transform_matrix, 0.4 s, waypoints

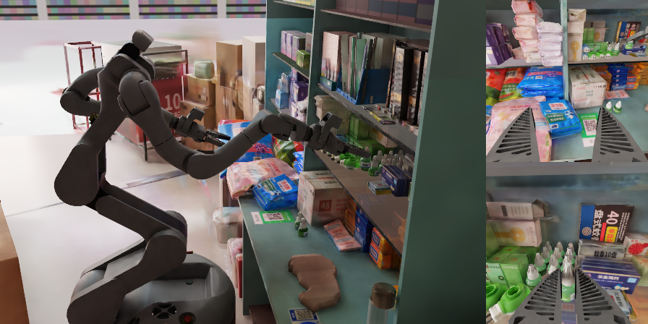R 809 -138 379, 92 15 -37, 16 -99 0, 25. L 339 261 303, 92 0 -39, -1 -100 -2, 119. Base. Camera 217 -1794 966, 8 94 -34, 100 -9 0
right matrix: 0.366 0.160 0.917 0.809 0.061 -0.987 0.148 -0.138 0.929 0.002 -0.371 0.379; gripper: 0.025
left matrix: 0.389 -0.015 0.921 0.339 -0.028 -1.000 -0.004 0.261 0.921 -0.024 -0.389 0.303; gripper: 0.119
base: 0.000 0.000 0.000

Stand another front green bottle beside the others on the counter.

right matrix: 0.364 0.156 0.918 0.693 0.060 -0.988 0.144 -0.133 0.929 0.003 -0.369 0.366; gripper: 0.018
left matrix: 0.389 -0.015 0.921 0.339 -0.028 -1.000 -0.004 0.261 0.921 -0.024 -0.390 0.303
